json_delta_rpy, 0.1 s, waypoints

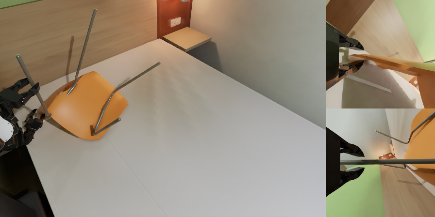R 468 170 483, 86 50 -1, -47 82 33, 39. L 382 481 66, 54 84 -2, 56 -37 -74, 39. Camera 499 -760 1042, 44 51 -73, 76 -65 0

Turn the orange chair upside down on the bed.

{"right": {"position": {"x": 0.6, "y": 1.2, "z": 3.2}, "rotation": {"roll": 0.1, "pitch": -0.2, "yaw": -0.1}}, "left": {"position": {"x": -0.5, "y": -1.1, "z": -1.1}, "rotation": {"roll": 0.0, "pitch": 0.3, "yaw": 0.0}, "grip": 0.42}}
